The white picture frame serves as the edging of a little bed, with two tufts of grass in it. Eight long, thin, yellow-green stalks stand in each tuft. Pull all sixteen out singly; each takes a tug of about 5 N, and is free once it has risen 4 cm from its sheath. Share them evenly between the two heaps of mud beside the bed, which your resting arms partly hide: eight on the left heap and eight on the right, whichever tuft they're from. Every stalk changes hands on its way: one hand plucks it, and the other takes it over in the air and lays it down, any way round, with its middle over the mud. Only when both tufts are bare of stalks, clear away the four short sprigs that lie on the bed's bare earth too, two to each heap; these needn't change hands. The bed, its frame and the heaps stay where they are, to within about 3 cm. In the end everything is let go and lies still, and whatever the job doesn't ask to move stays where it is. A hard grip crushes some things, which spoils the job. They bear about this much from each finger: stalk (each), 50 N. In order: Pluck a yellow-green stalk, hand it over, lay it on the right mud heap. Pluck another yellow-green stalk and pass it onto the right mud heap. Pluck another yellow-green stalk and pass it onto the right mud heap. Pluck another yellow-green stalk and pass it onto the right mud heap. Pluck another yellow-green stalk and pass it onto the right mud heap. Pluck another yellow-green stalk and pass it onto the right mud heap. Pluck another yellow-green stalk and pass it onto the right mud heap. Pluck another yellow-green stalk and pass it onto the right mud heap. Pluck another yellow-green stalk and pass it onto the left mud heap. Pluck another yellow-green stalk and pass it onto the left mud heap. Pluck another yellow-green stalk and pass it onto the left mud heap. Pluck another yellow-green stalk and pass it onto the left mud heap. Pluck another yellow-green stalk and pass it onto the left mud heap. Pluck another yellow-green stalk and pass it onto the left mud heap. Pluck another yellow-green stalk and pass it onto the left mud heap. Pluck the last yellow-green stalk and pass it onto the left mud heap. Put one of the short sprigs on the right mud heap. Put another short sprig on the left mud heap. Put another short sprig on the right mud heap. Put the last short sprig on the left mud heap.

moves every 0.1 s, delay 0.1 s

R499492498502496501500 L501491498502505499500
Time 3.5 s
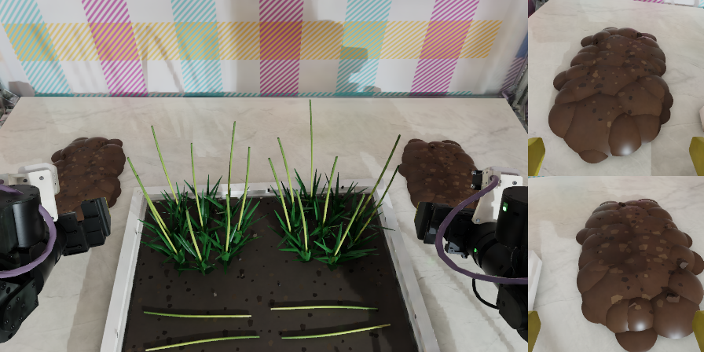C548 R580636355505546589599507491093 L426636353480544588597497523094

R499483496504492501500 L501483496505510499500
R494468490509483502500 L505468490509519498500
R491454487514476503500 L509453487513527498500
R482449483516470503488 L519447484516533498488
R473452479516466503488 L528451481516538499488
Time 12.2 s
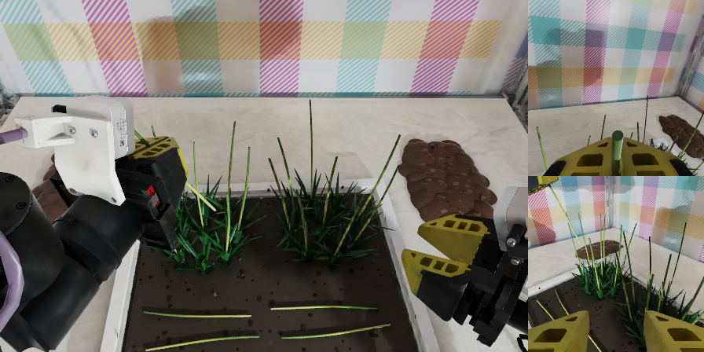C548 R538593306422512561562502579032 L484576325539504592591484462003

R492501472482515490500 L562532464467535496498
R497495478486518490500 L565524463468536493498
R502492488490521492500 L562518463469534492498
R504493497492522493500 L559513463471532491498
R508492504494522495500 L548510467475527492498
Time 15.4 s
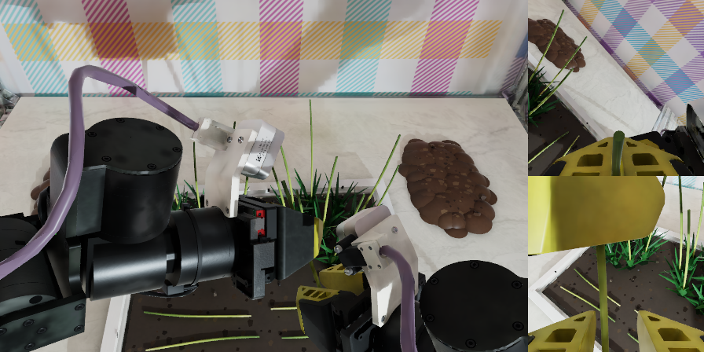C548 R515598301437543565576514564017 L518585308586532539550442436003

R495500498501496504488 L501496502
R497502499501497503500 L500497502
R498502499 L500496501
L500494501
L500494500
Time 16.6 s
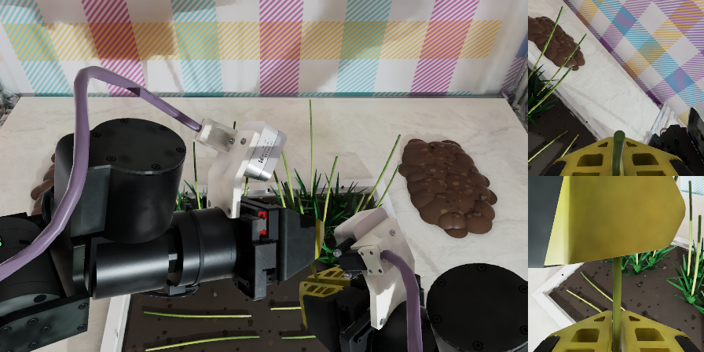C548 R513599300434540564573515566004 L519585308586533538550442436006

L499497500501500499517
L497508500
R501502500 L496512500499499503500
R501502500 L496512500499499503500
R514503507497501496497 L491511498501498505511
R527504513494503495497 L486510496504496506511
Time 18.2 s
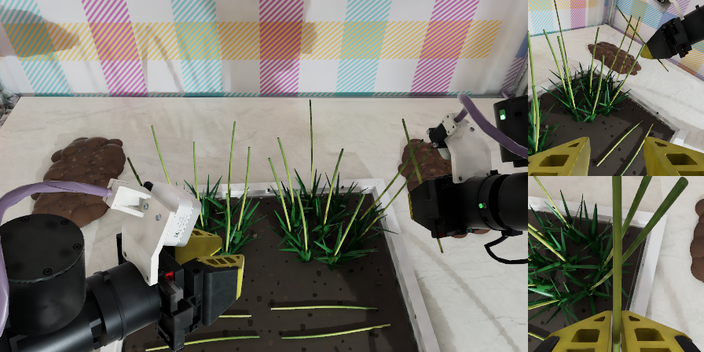C548 R555615341467576557594518530004 L496599310572528563569481430035

R552525549481505490497 L470531530524488515500
R557524552481508489497 L478529536522488514500
R563527557482511486497 L493520539518491510500
R567526566486512484497 L504514537513494507500
R574539564487516480497 L507506529510496504500
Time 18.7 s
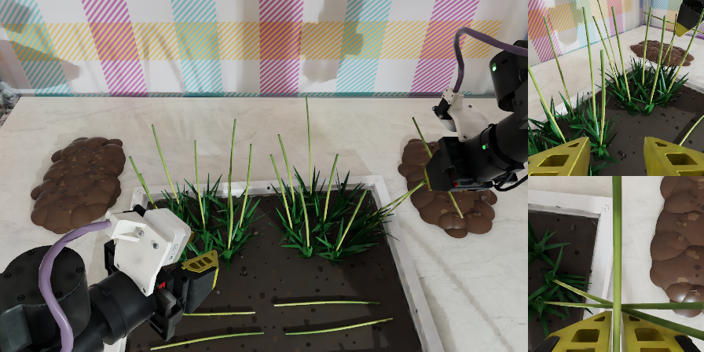C548 R567624362472591531595522523004 L488613323559524577578509437035

R581554554485520476497 L507495523509498500500
R576564530483520476497 L505490516507498499500
R572573512481521476497 L503490512506498500500
R567571496481520477497 L502494508504499501500
R564570489481519478497 L500499507502499502500
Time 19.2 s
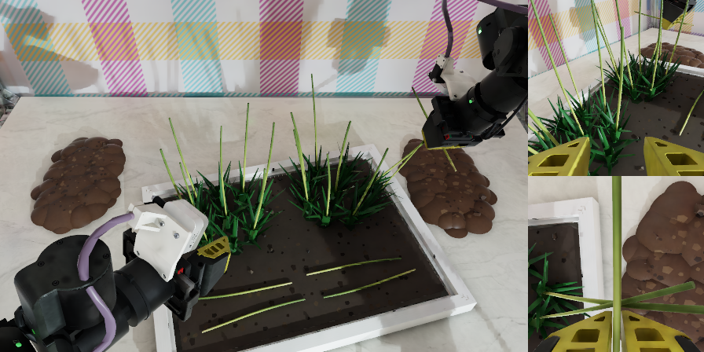C548 R571625379476592532596518519004 L490612327559518579579511439035

R564569488481518478497 L500502506501498502500
R564569488481518478497 L500502506501498503500
R563569488481517478497 L500503505
R563569488481517478497 L499501503
R563569488481517478497 L499501502
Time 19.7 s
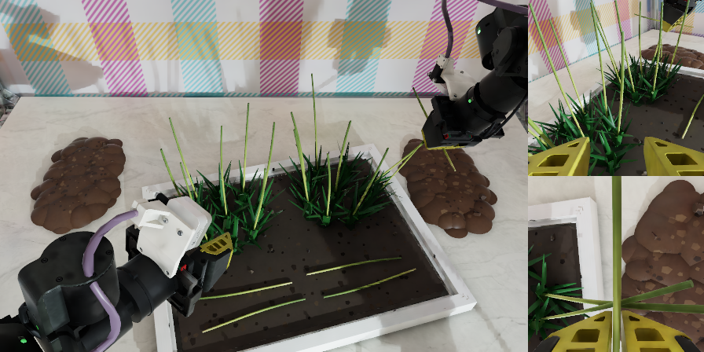C548 R572625379476592532597519518004 L491612328558518579578513439035

R563569488481517478497 L498501502
R563568488481517479497 L498501501
R563568488482516479497
R562568488482516479497
R562568488482516479497
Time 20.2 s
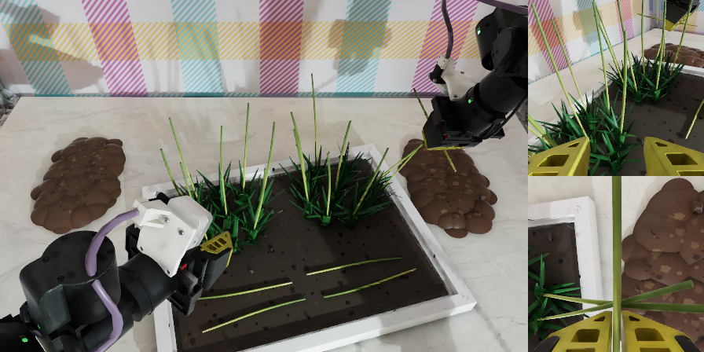C548 R572625379477592532597518517004 L490612328557518580579514440035

R562568488482516479497
R562568488482516479497
R562568488482516479497
R562568488482516479497
R562568488482516479497
R562568488482516479497
R562568488482516479497
R500500500500500500497 L500500500
hold
R503503500
R504505502
R505505502
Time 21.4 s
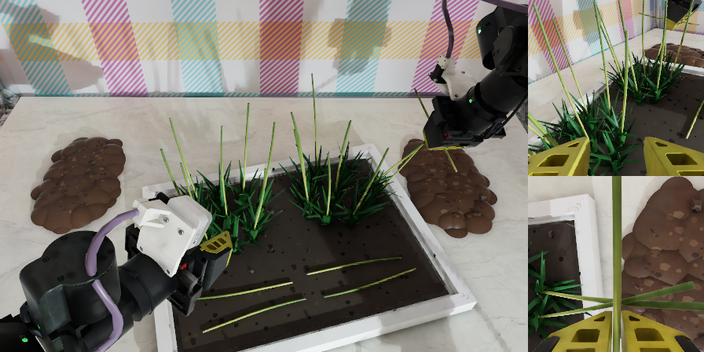C548 R572625379477592531597518517004 L490612328557518580579514440035

R505505502
R505506502
R505505502
R505505502
R502502498 L499500495498502502500
R500498494 L498499491497504503500
R497492488 L497499482494507506500
R494487481 L498500475491511509500
R491482477 L501508469488515513519
R489481474 L503518465484517516519
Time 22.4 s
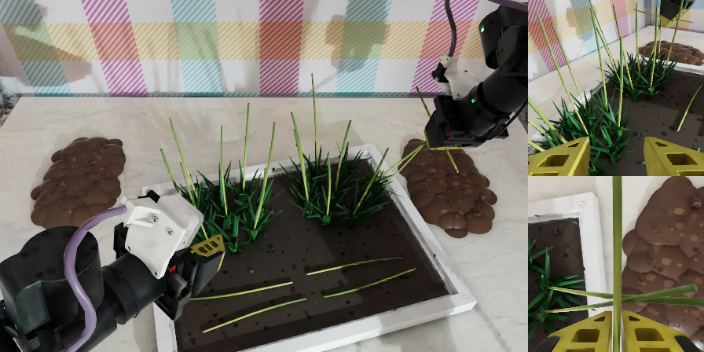C548 R571622376477592533597518517003 L489608324560522577576514437039

R488483473497501498497 L506531465482518519510
R489485470495502498497 L509537464481519520500
R489487469494502498497 L513540465481520520500
R489487466493502498497 L516540465481521518500
R489487465493503498497 L520542466481521518500
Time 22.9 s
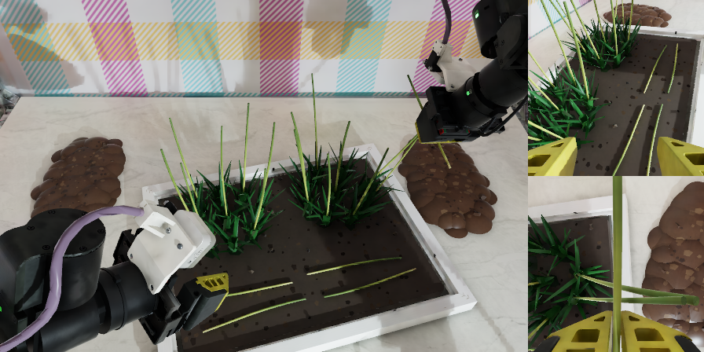C548 R563613370476590536596518519003 L492614315566548558559513421052

R488487465493503497497 L521544467482521518500
R488487466493502497497 L521541468483521516500
R488487466493502497497 L520537470484520515500
R490486467493502498497 L517531473486518513500
R492485467493502498497 L515527474487516511500
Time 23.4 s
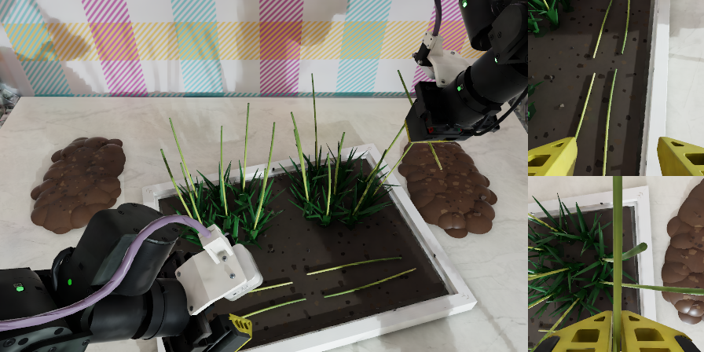C548 R556606363476590537597518519003 L499628308564569533540506409052

R496480470493502497497 L511522476489514509500
R500474473493502497497 L508520478490512508500
R504468478495502497497 L504515481493509506500
R506465481496502498497 L502512484494507504500
R507473481495501497497 L500510485495506503500
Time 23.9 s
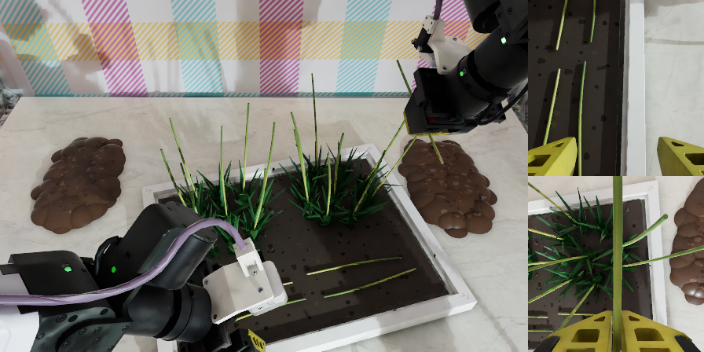C548 R554597359476590536597518517003 L502632305562575523532502405052

R507480481494501497497 L500509487495505503500
R507491482493501497497 L500509487496505503500
R506498484492501497497 L500509487496505503500
R506501486493501497497 L500508489496504502500
R505501489494500497497 L500506493497503502500
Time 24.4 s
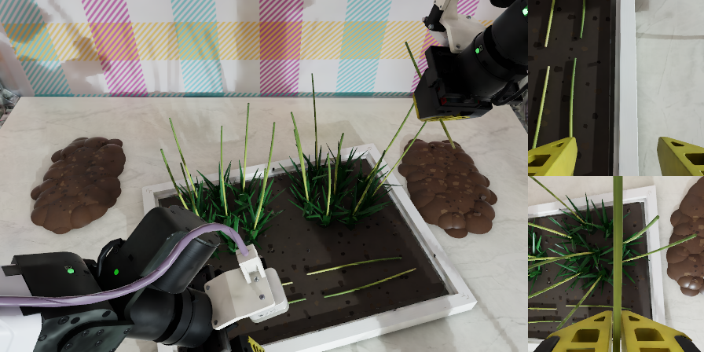C548 R554591356477590536597518517003 L503633303562576519529500404052

R505501490495500498497 L500503496
R505501491495500498497 L500501498
R504502492495500498497
R502503493496500498497
R502505496496500498497 L501499501
